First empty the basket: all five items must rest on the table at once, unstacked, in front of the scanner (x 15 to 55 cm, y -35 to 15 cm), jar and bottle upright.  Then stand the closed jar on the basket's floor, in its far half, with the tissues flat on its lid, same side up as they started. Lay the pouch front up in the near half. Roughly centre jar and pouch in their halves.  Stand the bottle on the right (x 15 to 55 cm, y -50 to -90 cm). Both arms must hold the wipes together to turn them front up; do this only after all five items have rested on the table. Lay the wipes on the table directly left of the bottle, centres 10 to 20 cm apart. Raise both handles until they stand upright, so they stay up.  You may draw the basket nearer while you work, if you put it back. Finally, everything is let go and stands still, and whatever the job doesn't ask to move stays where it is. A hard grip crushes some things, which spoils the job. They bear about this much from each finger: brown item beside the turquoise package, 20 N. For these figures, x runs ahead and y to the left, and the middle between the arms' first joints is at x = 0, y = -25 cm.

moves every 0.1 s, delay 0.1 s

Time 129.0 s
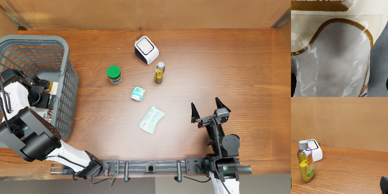C571 R558675309479500598598500521098 L380708314487599503599513494097

L502505498
L502503498
L502502498
L502502498
L502501498
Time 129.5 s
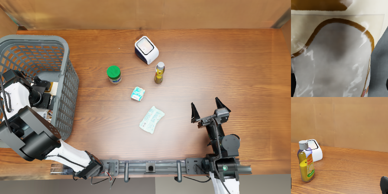C571 R558675309479500598598500521098 L380710314487599502599513494097

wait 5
L500502500
L500505500
L500507500
L501508499
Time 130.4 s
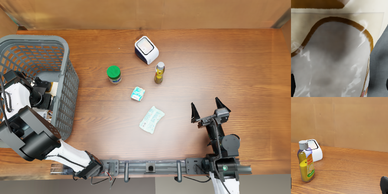C571 R558675309479500598598500521098 L380710313488599502599513494097

L502509498
L502509497
L503510497
L503511496
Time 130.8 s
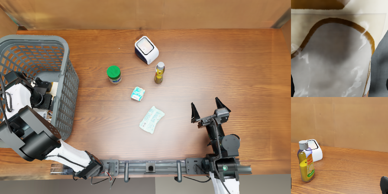C571 R558675309479500598598500521098 L380712314487599503599513494097

L504513496
L504513495
L505513495
L505513494498500498500
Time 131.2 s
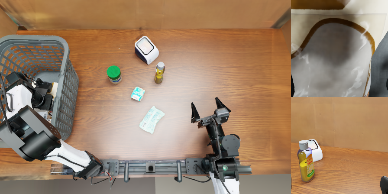C571 R558675309479500598598500521098 L380713314486599504599514494097

L506514494498500498500
L506515493497500498500
L507516493497500497500
L507517492497500497500
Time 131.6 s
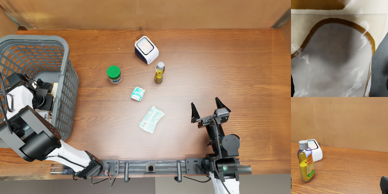C571 R558675309479500598598500521098 L380714314485599505599515494097

L508519492497500497500
L508521491496500496500
L509523491495500496500
L500500500500500500500
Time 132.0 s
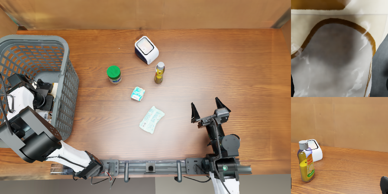C571 R558675309479500598598500521098 L380714314484598506598517495097

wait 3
L500496500499500502500
L500490499499500505500
L499488499497499511500
L498487498496499518500
L497488498497498516500
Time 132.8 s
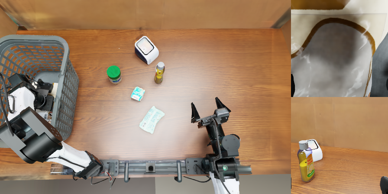C571 R558675309479500598598500521098 L380714313478597505597523494097

L496488498498498511500
L494488499499497507500
L495488501500498506500
L496488502501498506500
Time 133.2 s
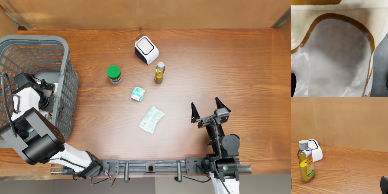C571 R558675309479500598598500521098 L380714312473596502596528493097

L497488502501499505500
L498489503501499504500
L498493502
L499497502
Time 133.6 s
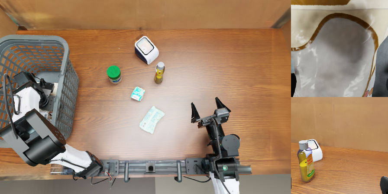C571 R558675309479500598598500521098 L379712313469595502595531494097

L499498501
L499498502
L499498502
L499498502
L499498502
L499498502
L499498502
L499498502
L499498502
L500498501
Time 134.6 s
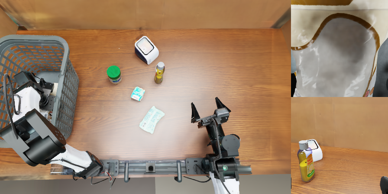C571 R558675309479500598598500521098 L379711313468595502595532495097

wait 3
L499504501
L497507501501501500500
L494507502
L493508500
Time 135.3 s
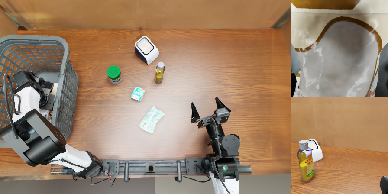C571 R558675309479500598598500521098 L378711314467594504594533495097

L493509499
L491510499499500498500
L491512499499500496500
L493515498499500493500
